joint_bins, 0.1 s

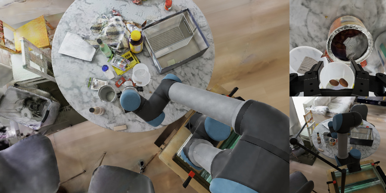R joints -176 -85 135 -155 -101 -143, 440 116 109, 27 -18 -95, 56 83 0, 43. Camera 283 179 966, 8 -10 -99, -77 -64 0

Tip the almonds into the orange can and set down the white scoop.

128 129 129 124 128 125 127
